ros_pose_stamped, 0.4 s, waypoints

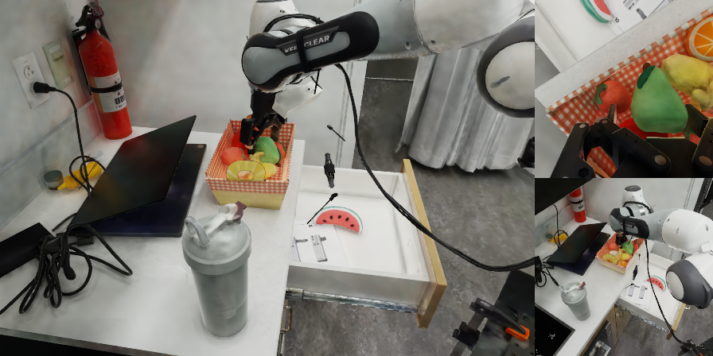R 773 -59 71, 7 0 -100, -5 100 0, 88. Camera 246 522 551, 53 -61 -59, -75 -67 1
pose: {position: {x: 0.7732, y: -0.0588, z: 0.0711}, orientation: {x: -0.027, y: 0.999, z: 0.000, w: 0.034}}
gripper: {position: 0.0880}

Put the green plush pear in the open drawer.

pose: {position: {x: 0.7734, y: -0.0560, z: 0.0711}, orientation: {x: -0.031, y: 0.999, z: -0.001, w: 0.041}}
gripper: {position: 0.0481}
